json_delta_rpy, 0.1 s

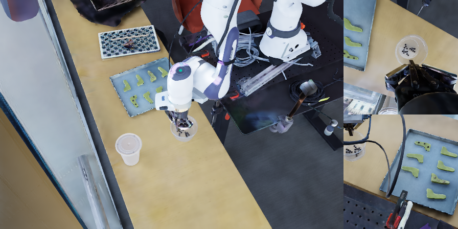R 538 177 76, -1 0 -100, -43 90 1, 0. Camera 849 869 1241, -22 -54 -82, -93 38 0

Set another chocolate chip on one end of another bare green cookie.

{"arm": {"position": {"x": 0.0, "y": 0.6, "z": -0.3}}}
